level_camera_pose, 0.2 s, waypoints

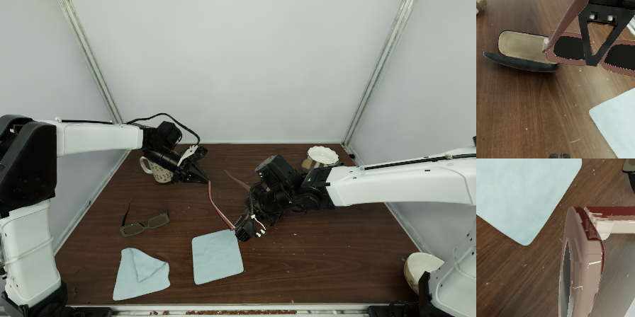R 26 477 335, -57 77 28, -66 -64 39, 4. L -103 430 415, 84 50 -20, -22 -2 -98, 0. Camera 580, 0 63 77, 100 0 0
R506619334443577528434436539004 L474607354584550480478498402000

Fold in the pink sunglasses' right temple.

R503618339436570532438428531000 L474607353585548478477498403000
